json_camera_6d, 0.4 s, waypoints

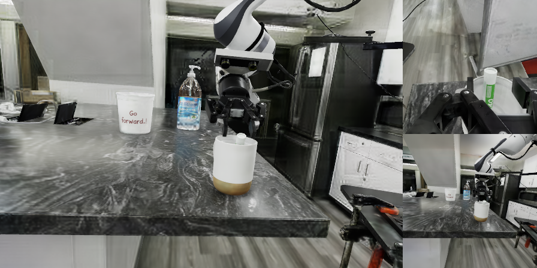R 78 -5 493, -2 67 -74, -100 -6 -3, 50. Camera 225, 7 -98 -21
{"arm": {"position": [0.078, -0.005, 0.493], "rotation": [0.071, -0.736, -0.673, -0.997, -0.065, -0.034], "gripper": 0.050}}

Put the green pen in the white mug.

{"arm": {"position": [0.081, -0.050, 0.514], "rotation": [0.073, -0.742, -0.666, -0.997, -0.068, -0.032], "gripper": 0.051}}
